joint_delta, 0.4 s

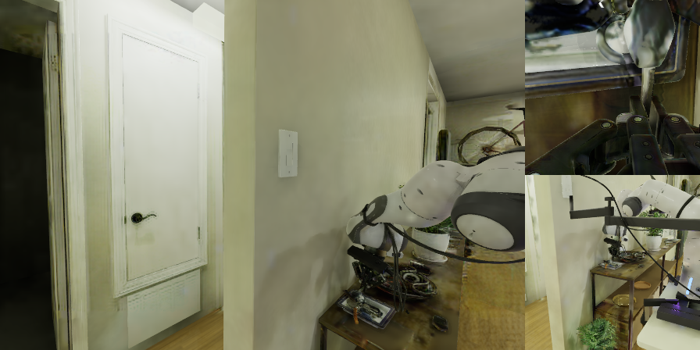R joints -7 64 -37 -77 57 136 32, 644 -414 38, 21 -2 -98, 97 -12 21, 9. Camera 361 479 531, 69 -72 -5, -72 -69 1

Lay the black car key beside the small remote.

R490514497526479481510491
